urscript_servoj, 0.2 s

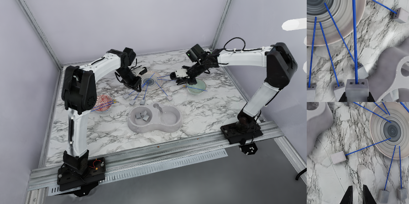R joints 32 91 61 -30 -18 -58, 301 -154 118, 26 52 -82, 96 -1 29, 13. L joints -37 124 106 -62 21 13, 329 71 100, -7 -38 -92, -79 -55 28, 23. Camera -263 151 768, 58 -16 -80, -27 -96 0
servoj([0.5526, 1.5828, 1.0635, -0.5205, -0.3192, -1.0118]) # right
rq_move(220) # right
servoj([-0.6526, 2.1604, 1.8480, -1.0761, 0.3605, 0.2284]) # left
rq_move(194) # left

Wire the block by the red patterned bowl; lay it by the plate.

servoj([0.5143, 1.5284, 1.0193, -0.5729, -0.2533, -0.8765]) # right
rq_move(221) # right
servoj([-0.5719, 2.1920, 1.8225, -1.0523, 0.2942, 0.5036]) # left
rq_move(228) # left
